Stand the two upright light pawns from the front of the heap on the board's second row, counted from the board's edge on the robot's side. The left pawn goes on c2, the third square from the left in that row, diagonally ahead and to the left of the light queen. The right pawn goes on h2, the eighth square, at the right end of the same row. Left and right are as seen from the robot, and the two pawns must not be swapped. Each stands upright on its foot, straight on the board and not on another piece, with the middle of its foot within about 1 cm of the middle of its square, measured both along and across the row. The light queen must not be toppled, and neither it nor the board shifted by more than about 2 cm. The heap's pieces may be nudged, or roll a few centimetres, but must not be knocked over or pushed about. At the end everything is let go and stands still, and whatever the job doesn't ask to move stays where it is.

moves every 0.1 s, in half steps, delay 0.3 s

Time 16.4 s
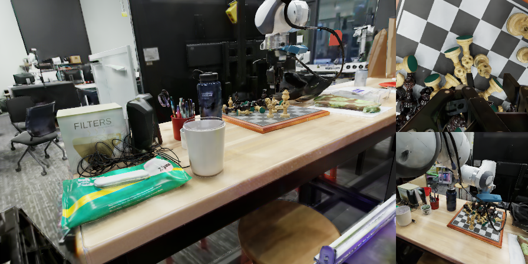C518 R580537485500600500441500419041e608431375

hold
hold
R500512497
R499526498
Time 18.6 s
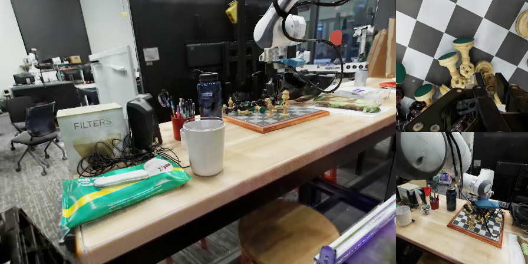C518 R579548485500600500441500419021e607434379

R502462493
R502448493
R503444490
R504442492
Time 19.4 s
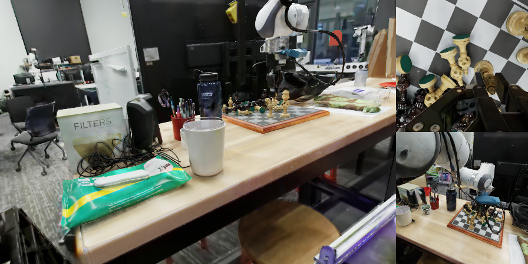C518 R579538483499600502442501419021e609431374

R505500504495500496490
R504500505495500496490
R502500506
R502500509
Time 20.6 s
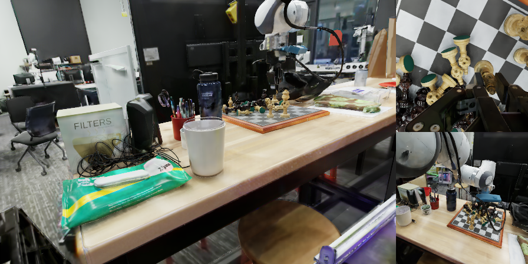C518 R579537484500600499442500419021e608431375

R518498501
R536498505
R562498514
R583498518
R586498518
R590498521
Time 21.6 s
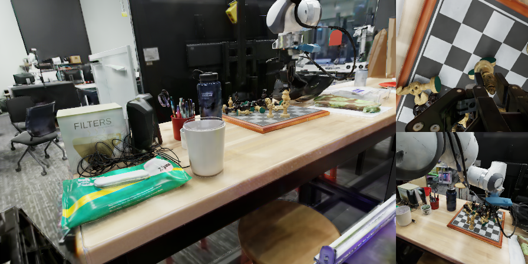C518 R596537488501600500440500420021e612431376

R565522521
R538542517
R512558513
R496562508
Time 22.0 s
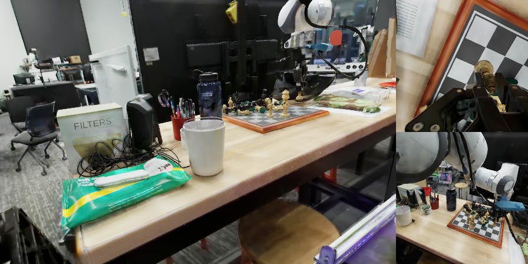C518 R611538490502600499441501419021e614432378

R494560505504498505490
R493542500504498505490
R493524500506500505490
R491512502506500505490
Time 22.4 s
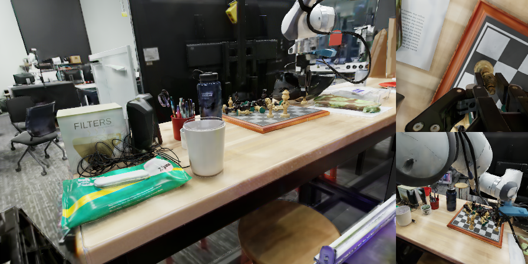C518 R614545491502600497441499419021e614434381

R490506500506500505490
R492506499505500506490
R492506499505500506490
R493506498504498505490
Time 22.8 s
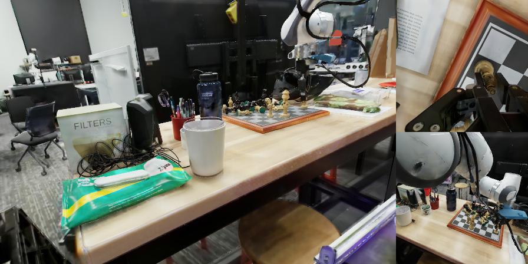C518 R614548491503600497441499419021e614435383

R498504497
R499500496503500500521
R499502496501500502521
R499500496500500500521
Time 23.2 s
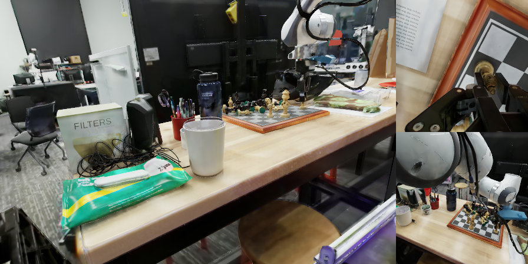C518 R613548492500600499441499419021e614435383

R499498496500500500514
R500482497500500500522
R500466497500500500518
R501442494500500500540
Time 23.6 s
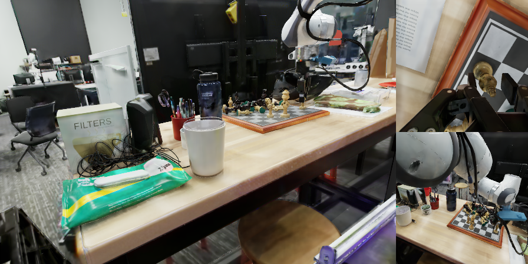C518 R613549491500600500441500419042e614434382

R502424489499500498534
R502404489496500498525
R503390490496500498515
R506400495495500496505
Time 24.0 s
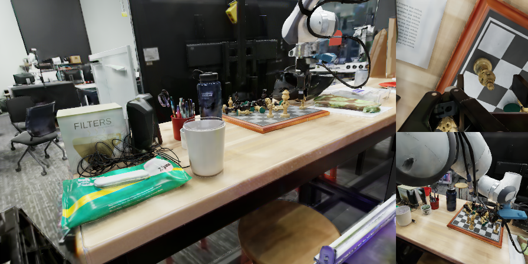C518 R613544491499600502441501419072e614433379

R509418498496500495500
R512450499495500494500
R510476500494500492500
R511492502494502492500
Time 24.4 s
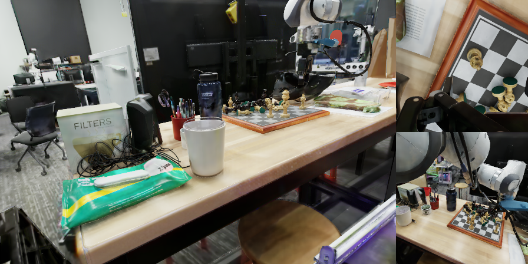C518 R612531490497600502442500419087e615430374

R511496502494502492500
R510496503494502492500
R510496503494502492500
R508496507495502494500
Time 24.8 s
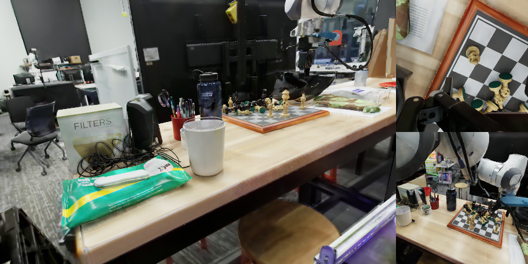C518 R612527490497600502442500418087e616430372

R504500509
R502502509
R499504506
R498504504
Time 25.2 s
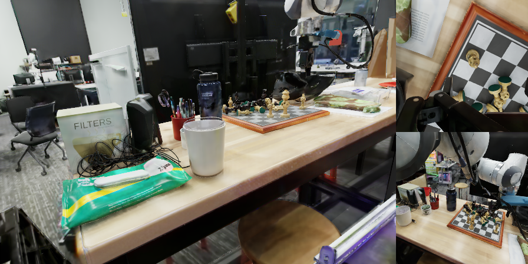C518 R613526489500600501442500418087e616430373

hold
hold
hold
hold
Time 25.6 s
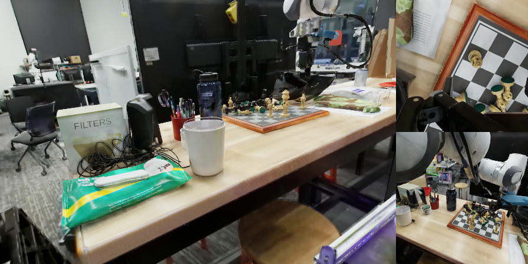C518 R613526490501600500442500419087e615430374

hold
hold
R502498496
R502498496
R502498496
R502498496
R502498496
R502498496
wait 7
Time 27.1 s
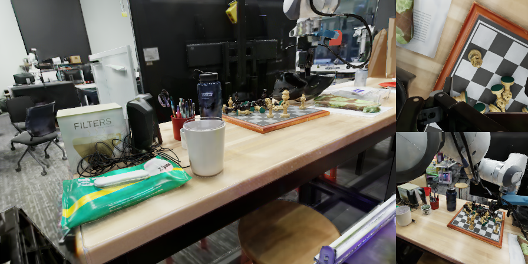C518 R613526490501600500442500419087e615430374

done
